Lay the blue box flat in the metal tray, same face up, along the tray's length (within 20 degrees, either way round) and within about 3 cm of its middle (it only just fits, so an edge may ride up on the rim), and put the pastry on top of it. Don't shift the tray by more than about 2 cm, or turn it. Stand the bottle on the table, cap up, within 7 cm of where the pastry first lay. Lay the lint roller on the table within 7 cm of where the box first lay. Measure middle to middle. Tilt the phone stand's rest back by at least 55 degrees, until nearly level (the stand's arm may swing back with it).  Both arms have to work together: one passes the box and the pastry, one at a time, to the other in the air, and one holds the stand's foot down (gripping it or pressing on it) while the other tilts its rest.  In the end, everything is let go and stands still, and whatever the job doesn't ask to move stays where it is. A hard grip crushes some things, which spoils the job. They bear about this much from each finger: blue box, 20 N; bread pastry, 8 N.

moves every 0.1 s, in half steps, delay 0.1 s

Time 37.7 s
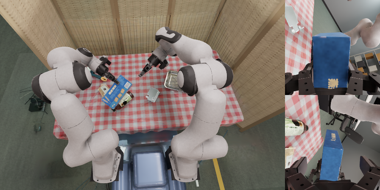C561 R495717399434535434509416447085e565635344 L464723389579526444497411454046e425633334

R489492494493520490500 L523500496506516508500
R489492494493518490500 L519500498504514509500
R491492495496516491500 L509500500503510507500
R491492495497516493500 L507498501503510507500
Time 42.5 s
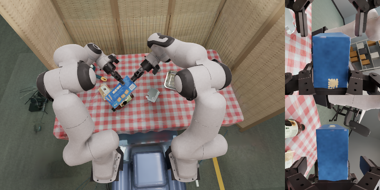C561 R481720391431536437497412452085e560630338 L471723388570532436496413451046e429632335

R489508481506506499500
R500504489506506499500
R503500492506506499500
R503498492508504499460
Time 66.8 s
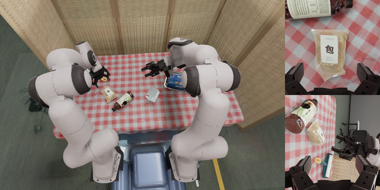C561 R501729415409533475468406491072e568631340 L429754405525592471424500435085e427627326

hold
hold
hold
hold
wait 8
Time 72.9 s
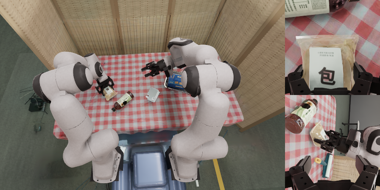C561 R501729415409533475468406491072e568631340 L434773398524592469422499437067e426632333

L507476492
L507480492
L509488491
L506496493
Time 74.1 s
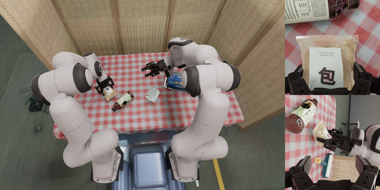C561 R501729415409533475468406491072e568631340 L435770397524592470423500437067e427629330

L502506504
L502506504
L499504503
L499504503
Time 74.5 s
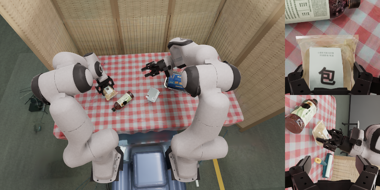C561 R501729415409533475468406491072e568631340 L436770397525592470423500437067e427629330

hold
L498500505
L498498505
L497498503
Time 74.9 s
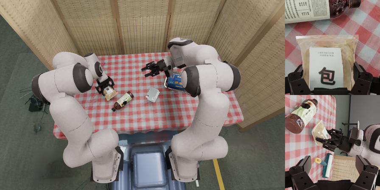C561 R501729415409533475468406491072e568631340 L436771397525592470423500437067e427630330

hold
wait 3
L504490500
L507482501
L517462503499494498500
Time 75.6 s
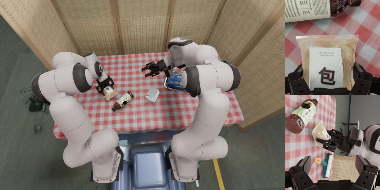C561 R501729415409533475468406491072e568631340 L435770398525592470423500437067e427630330

L526442504498488496500
L534424502498476495500
L538408501495466494500
L544408500495456494500
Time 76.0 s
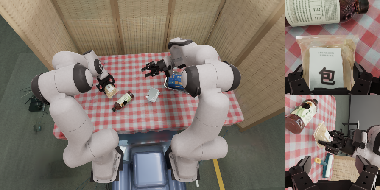C561 R501729415409533475468406491072e568631340 L439765400531591471427503432067e428628329

L548414498492452493500
L556430499492450493500
L564442496492448493500
L569452493490448493500
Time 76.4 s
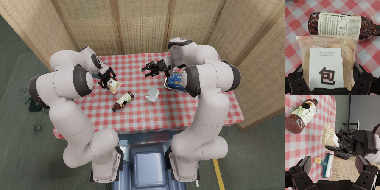C561 R501729415409533475468406491072e568631340 L447754404543587478445507417067e430625324

L571458492490448493500
L572458494490448493500
L570460495491448495500
L570460495491448495500
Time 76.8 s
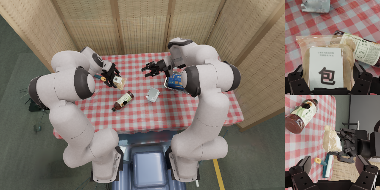C561 R501729415409533475468406491072e568631340 L458748406555582487467507406067e433622321

L570460495491448495500
L570464495492448497500
L567468492492452497500
L551476486494462501500
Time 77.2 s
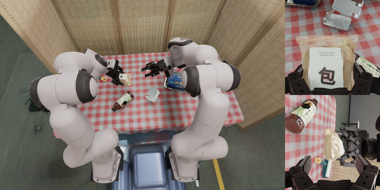C561 R501729415409533475468406491072e568631340 L469743410563578499492505400067e436620318

L542482486492468501500
L534486487492470501500
L530488489494472501500
L527490488495476502500
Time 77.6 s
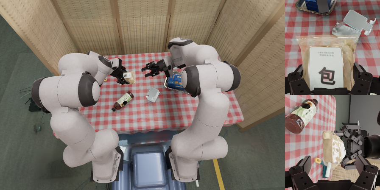C561 R501729415409533475468406491072e568631340 L476741411566575507507503400067e439619315

L521492484495480504500
L519492483495482504500
L518492481495482504500
L518492481495482504500
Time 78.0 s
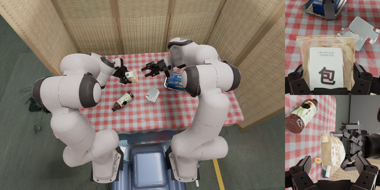C561 R501729415409533475468406491072e568631340 L480740412567574511515501401067e440619314

L518492481495484504500
L513492481496486506500
L509492481496488506500
L504492480496492506500
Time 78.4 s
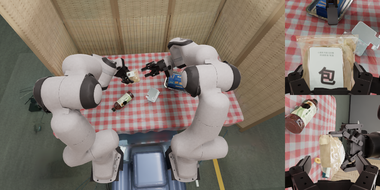C561 R501729415409533475468406491072e568631340 L482740413567573514520501402067e441618314

L502494479496492506500
L502494479496494506500
L502494479496494506500
L501494478496494506500
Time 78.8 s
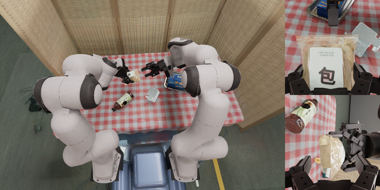C561 R501729415409533475468406491072e568631340 L483739413567573515521500402067e442618313

L500494480496496506500
L500494485498496505500
L499496492
L497500497
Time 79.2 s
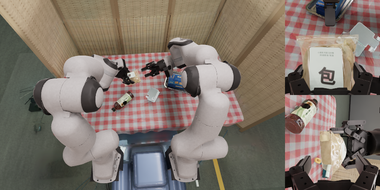C561 R501729415409533475468406491072e568631340 L483739410564575515523499403067e443617311

L496502502
L497504503
L498504505
L500504504
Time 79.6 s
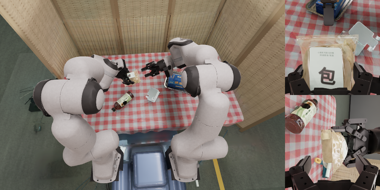C561 R501729415409533475468406491072e568631340 L483738410564576515524500403067e444616309

L502504504
L504504505
L504504505
L504504505
L502504505
L502504505
L502502505
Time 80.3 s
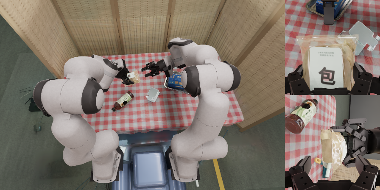C561 R501729415409533475468406491072e568631340 L483739409564576515524499403067e444617309

L501500506
L501498506
L500498504
hold
